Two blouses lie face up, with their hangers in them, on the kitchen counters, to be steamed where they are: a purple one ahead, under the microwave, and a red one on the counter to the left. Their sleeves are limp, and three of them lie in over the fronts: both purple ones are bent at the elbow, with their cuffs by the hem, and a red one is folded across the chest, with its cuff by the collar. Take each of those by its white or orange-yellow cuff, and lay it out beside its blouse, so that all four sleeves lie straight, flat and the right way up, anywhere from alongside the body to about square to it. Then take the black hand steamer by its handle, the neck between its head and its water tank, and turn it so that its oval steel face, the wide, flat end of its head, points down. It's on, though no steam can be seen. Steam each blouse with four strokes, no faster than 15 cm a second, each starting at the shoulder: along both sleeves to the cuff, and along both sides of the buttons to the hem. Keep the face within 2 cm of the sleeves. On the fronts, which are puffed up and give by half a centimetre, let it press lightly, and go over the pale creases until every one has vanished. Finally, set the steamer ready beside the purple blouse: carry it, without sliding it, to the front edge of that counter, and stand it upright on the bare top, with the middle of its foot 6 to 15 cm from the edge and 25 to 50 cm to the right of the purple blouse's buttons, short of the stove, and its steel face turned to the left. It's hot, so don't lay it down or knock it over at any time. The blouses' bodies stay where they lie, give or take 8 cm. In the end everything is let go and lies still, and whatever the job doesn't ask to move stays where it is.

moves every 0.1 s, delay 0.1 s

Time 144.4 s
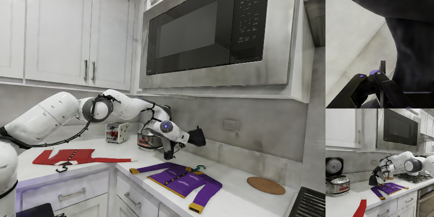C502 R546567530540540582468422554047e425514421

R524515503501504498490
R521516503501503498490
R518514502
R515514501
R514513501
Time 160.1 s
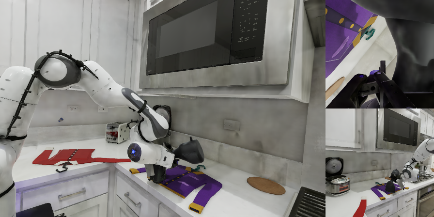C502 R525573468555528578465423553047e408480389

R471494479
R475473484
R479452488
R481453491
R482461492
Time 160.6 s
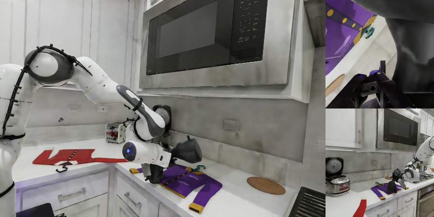C502 R523567465556527579463423552047e404477386

R482476494
R481490495500500503490
R482496496500499504490
R485496497500499503490
R490493498
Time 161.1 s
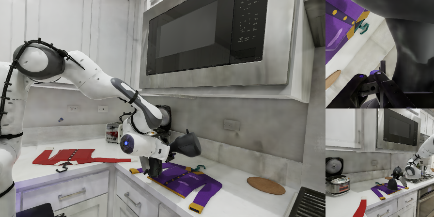C502 R519563464555528579464423552047e399475383

R496492498
R500494499
R502497499
R503501500
R503503500
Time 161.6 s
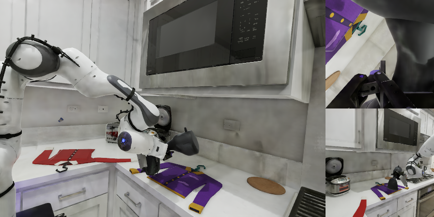C502 R517561463555527579464422552047e397474382

R503503500
R517503504500502501490
R532503509500503501490
R546504513500504501490
R556504517500505501490
R562506519500505501490
R563508519500505501490
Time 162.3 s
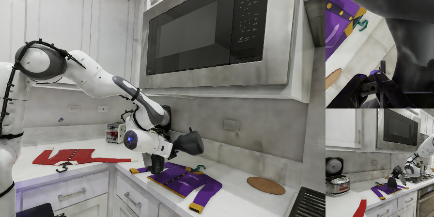C502 R527560466557528577467422553047e402477385

R564509519500505501490
R563510519500505501490
R563510519500505501490
R563510519499505501490
R564510518499505501490
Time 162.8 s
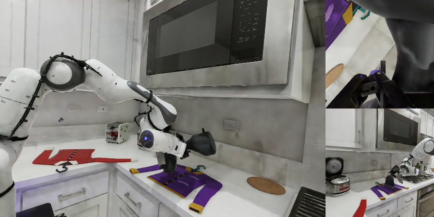C502 R545560471561528574471421554047e414485392

R563510518499505501490
R563511519500506500490
R564512519500506500490
R563513519499505500490
R563514520499505500490
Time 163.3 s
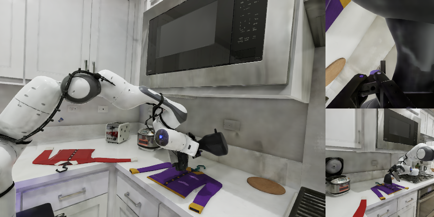C502 R561560475564529571475420555047e424494398

R563514520499506500490
R559514519500506500490
R556517519500505500490
R551520519500505499490
R540520517499504499490
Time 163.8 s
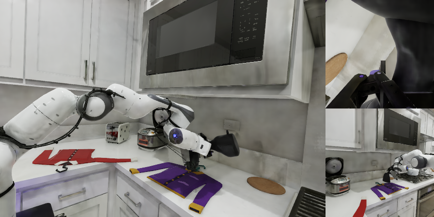C502 R580562480567531568480419556047e434511405

R532523516499503498490
R526524515499502498490
R519520513499502498490
R514521510499502498490
R510521509
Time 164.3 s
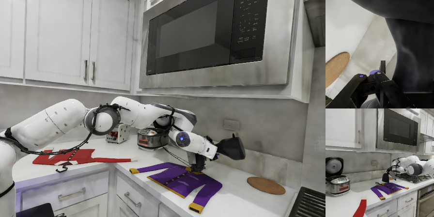C502 R587566482568531566482419556047e440523409

R507521508
R505521507
R505521506
R504520506
R504519506
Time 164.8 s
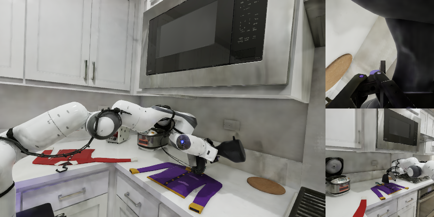C502 R588570483568531566482419556047e441526409

R504520505
R504517505
R504515505499500497490
R504513505498500497490
R504512505498500497490
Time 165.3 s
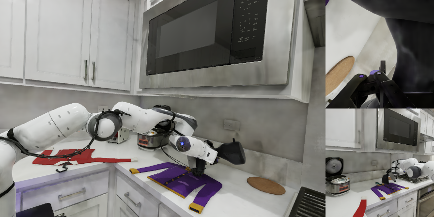C502 R588572483568531566483419556047e441528410

R504512505498500497490
R504512504498500497490
R503512504499501497490
R503508503
R502502503
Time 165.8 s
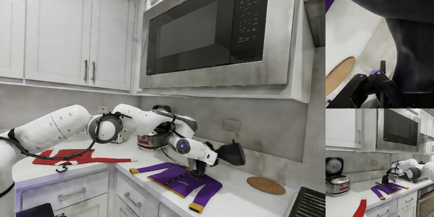C502 R589575483569530566482420557047e441530410

R501498502
hold
hold
R499502499
R499502499
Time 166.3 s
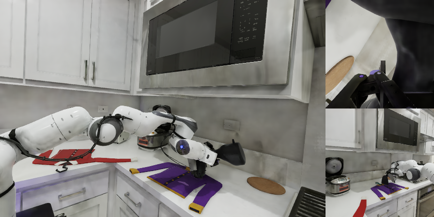C502 R589574484570529565481420557047e442532410

R494498497500498499490
R489493495501497497490
R484493491501496497490
R480494488501495498490
R476495484500494500490
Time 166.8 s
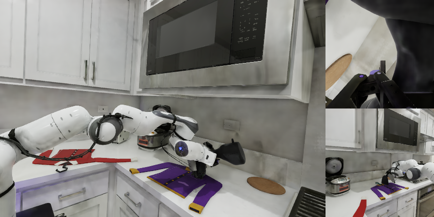C502 R589573483571526566477420556047e441529409

R473497482499494501490
R469498482499494502490
R466498483500494502490
R464498484501494502490
R463498484501494502490
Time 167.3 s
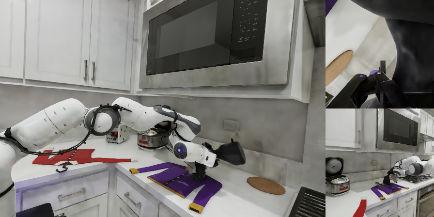C502 R585573477570526567475421556047e440520405

R463498484501495502490
R462498484501495502490
R461497484501495502490
R461497484501495502490
R461497484501495502490
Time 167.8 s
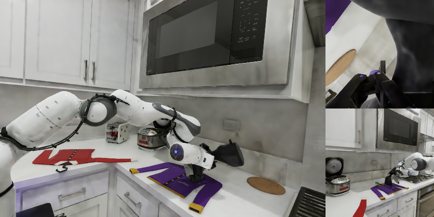C502 R580573471569526568474422557047e437511402

R460496484502496501490
R460496484502496501490
R460496484502496501490
R460496483502496501490
R459496483502496501490
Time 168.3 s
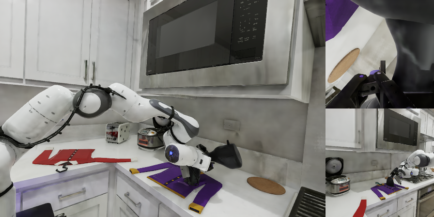C502 R574573465568527568474422557047e433503398

R459496483502496501490
R459496483502496501490
R459496483502496501490
R459495483502497501490
R459495483502497501490
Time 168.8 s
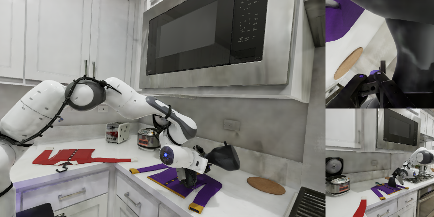C502 R568573458568527568475422557047e429497394

R459495483502497501490
R459495483502497501490
R459495482502497501490
R459494482503497500490
R459494482503497500490
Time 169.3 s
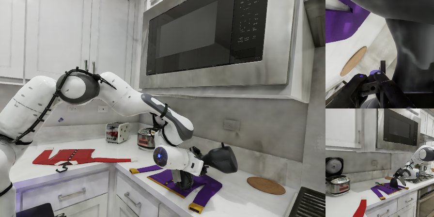C502 R562573452569528567476422557047e425492391

R459494482503497500490
R458494483503497500490
R458494483503498500490
R458494483502498500490
R458494483502498500490
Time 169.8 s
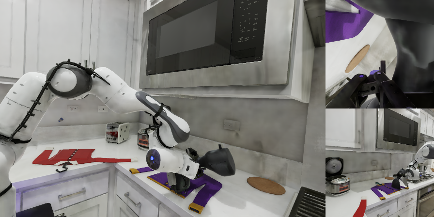C502 R556574445569528567477421557047e421488387

R458493483503498500490
R459493484503498500490
R460493485503497500490
R462493487503497500490
R463493489503497499490
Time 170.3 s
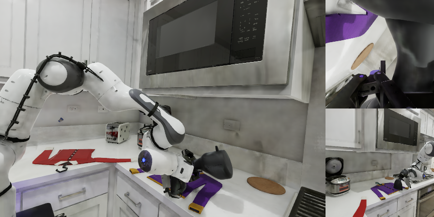C502 R551574438570528566478421558047e417484385

R467472494503496499490
R470450498503496499490
R473452502502496499490
R474460503503497500490
R474476504503497502490
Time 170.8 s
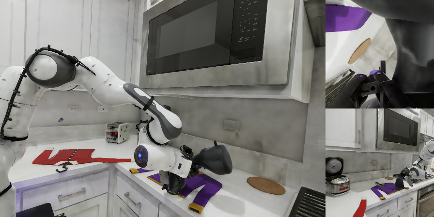C502 R549564435571526565475422558047e412481382

R474489506503496503490
R474496507503496504490
R476496508503496503490
R479494507503497502490
R484492504502498501490
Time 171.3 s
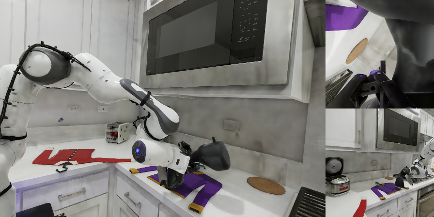C502 R545563436569527567476421557047e409479381

R490493501
R495495498
R500499498
R503502499
R504503499
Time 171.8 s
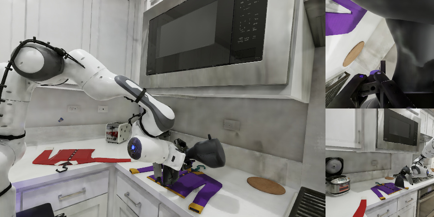C502 R541561437568527568476420555047e405477380

R505503499
R505503499
R505503500
R504503501
R504502501
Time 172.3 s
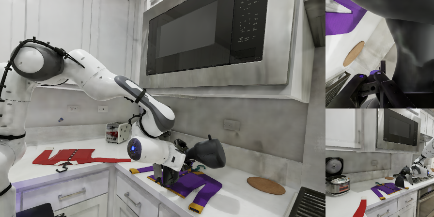C502 R541561436568526568476420555047e405477380

R504501501
R504500501
R504499501
R503498501
R502499500
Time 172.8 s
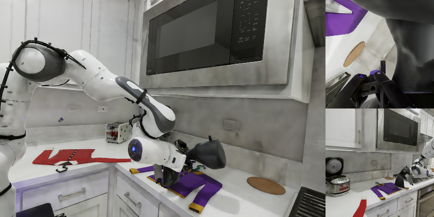C502 R542562437568526568476420555047e406478380

hold
hold
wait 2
R514501505
R528501510499502501490
R541502514499503502490
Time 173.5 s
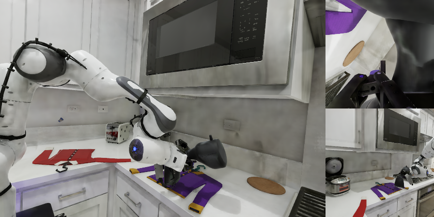C502 R544561437569526568475420555047e408479381

R538504514499503503490
R541505517499503504490
R543506519499503505490
R548506520499504505490
R541505517499504504490
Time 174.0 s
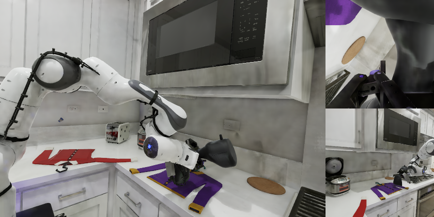C502 R558561442570528566478421557047e417485385

R543505517499504504490
R545506517499504504490
R549506518499505504490
R542505516499505504490
R544506517499505504490
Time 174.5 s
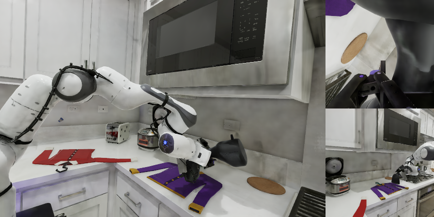C502 R573562447571531563482421558047e427494391

R546506517499505504490
R551506518499506503490
R544505515500505503490
R546506516500506502490
R549507515500506502490
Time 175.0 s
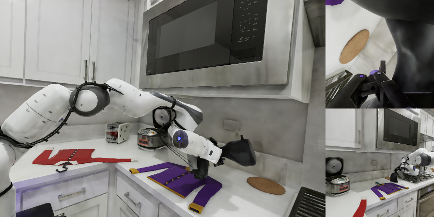C502 R586562453571534561486421560047e436507396

R553506516499507502490
R544506513499506501490
R544512515500506501490
R544518516500506500490
R537516512500506500490
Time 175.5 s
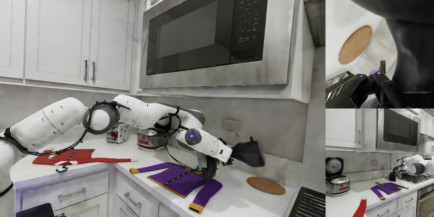C502 R600565457572539558492422562047e443524401

R527520511501504498490
R518518513502502497490
R510517507502502497490
R505517499502502497490
R497511487501501498490
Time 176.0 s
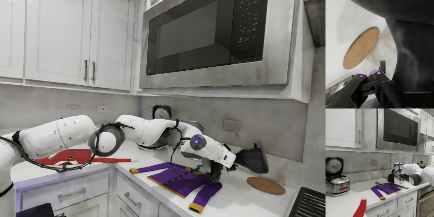C502 R605575461573540556494423563047e447541403

R491504477501500498490
R484499469
R477496466500499500490
R470495467499499502490
R463497471498498503490
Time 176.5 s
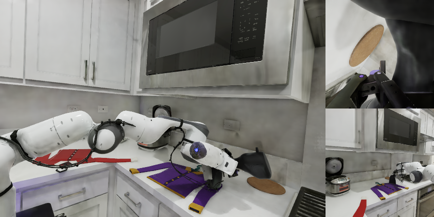C502 R604576452574536557490422562047e447533400

R459500474498498504490
R456502475498497505490
R455503474498498505490
R455502473498498504490
R455501471499499504490
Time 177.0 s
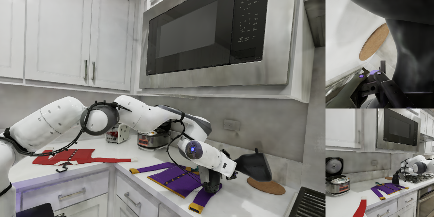C502 R595576442572540556491424565047e442517395

R455499471499499503490
R456498468500500503490
R457497467
R458496465501501502490
R458495465501502501490
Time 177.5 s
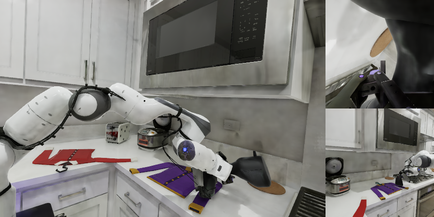C502 R586576429572542555493425566047e437505390

R458495464
R458494465502502500490
R458494464502503500490
R457494462503503499490
R459495464503503499490
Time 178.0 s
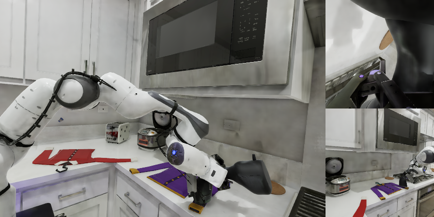C502 R578575416575542552496425566047e431496384

R461495467503503499490
R466496475503502499490
R470496482
R476475491
R481454497
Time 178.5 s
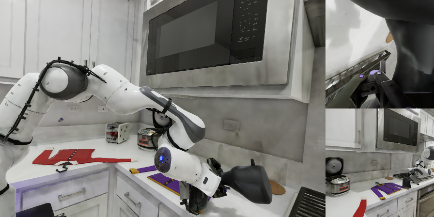C502 R571575405577540550498424565047e425490380

R484455501
R485465501
R484483500
R484499500500501504490
R485506501500501504490
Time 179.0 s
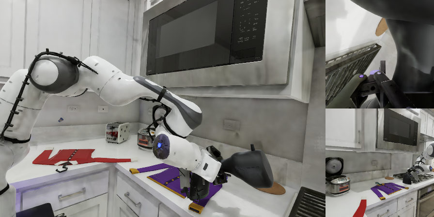C502 R570562405577537552494423564047e420486379

R487506501500501504490
R489501502
R492497501
R496494500
R499495499
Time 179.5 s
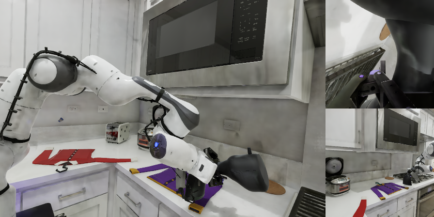C502 R567564406576540551497423564047e419485379

R500498499
hold
R502503500
R502503500
R503502500
